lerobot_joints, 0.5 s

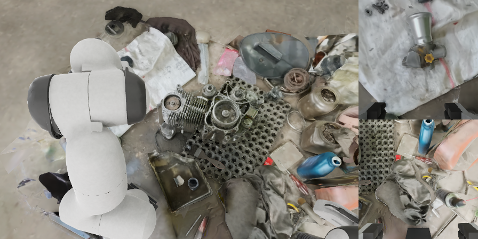R joints 0 -39 0 -159 0 121 45, 329 -271 446, 1 -1 -100, 0 -100 1, 77. L joints 21 29 23 -126 -23 144 60, 367 640 197, -6 -11 -99, 73 -68 3, 62. Camera 145 140 1113, 27 18 -95, 57 -82 0
{"right_j1.pos": -0.4, "right_j2.pos": -39.1, "right_j3.pos": 0.2, "right_j4.pos": -159.1, "right_j5.pos": 0.0, "right_j6.pos": 120.6, "right_j7.pos": 45.1, "right_grip.pos": 99, "left_j1.pos": 21.4, "left_j2.pos": 29.0, "left_j3.pos": 22.7, "left_j4.pos": -126.1, "left_j5.pos": -23.1, "left_j6.pos": 144.1, "left_j7.pos": 60.2, "left_grip.pos": 80}

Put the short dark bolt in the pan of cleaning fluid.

{"right_j1.pos": -0.4, "right_j2.pos": -39.1, "right_j3.pos": 0.2, "right_j4.pos": -159.1, "right_j5.pos": 0.0, "right_j6.pos": 120.6, "right_j7.pos": 45.1, "right_grip.pos": 99, "left_j1.pos": 28.9, "left_j2.pos": 50.8, "left_j3.pos": 21.8, "left_j4.pos": -101.4, "left_j5.pos": -33.7, "left_j6.pos": 149.5, "left_j7.pos": 46.0, "left_grip.pos": 81}
